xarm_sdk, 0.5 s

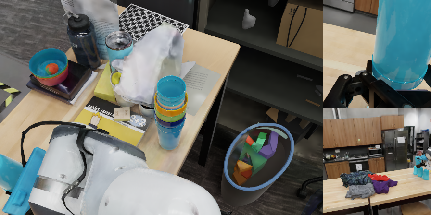R 324 606 149, 4 90 -44, 99 3 17, 74. Camera 145 159 910, 54 20 -82, 35 -94 0
arm.set_servo_cartesian([323.6, 606.2, 148.9, 159.3, -62.0, 110.5])
arm.set_gripper_position(714)

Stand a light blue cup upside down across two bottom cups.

arm.set_servo_cartesian([329.6, 613.3, 126.9, 181.6, -65.8, 90.2])
arm.set_gripper_position(512)
